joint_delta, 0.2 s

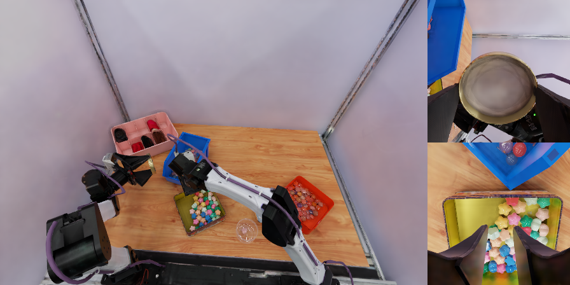R joints 59 132 120 -51 16 27, 299 134 105, 46 24 -86, 48 -88 1, 32. L joints 29 81 24 56 62 -90, 332 301 213, 85 -53 -1, 2 1 100, 85. Camera -92 31 849, 66 3 -75, 7 -100 2

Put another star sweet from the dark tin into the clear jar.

R506482451546493489499 L500500500500500500487
